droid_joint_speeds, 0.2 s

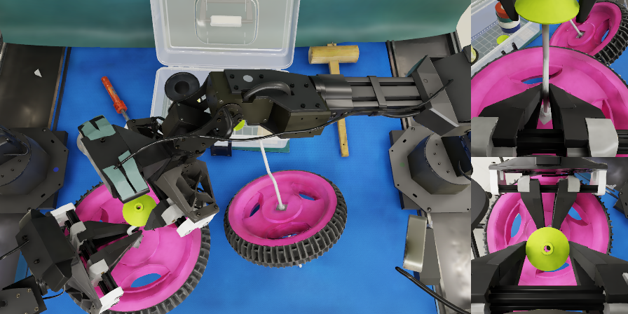R joints 10 24 -39 19 65 -27, -160 107 329, -40 56 -73, 82 58 0, 42. L joints -57 0 19 64 83 -108, -178 135 255, 52 -71 -47, -81 -59 0, 2. Camera -266 -23 805, 35 1 -93, 0 -100 -1

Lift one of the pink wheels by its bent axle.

[0.00, -0.01, 0.07, 0.02, -0.06, -0.03, 0.52, 0.00, 0.00, 0.00, 0.00, 0.00, 0.00, 1.00]
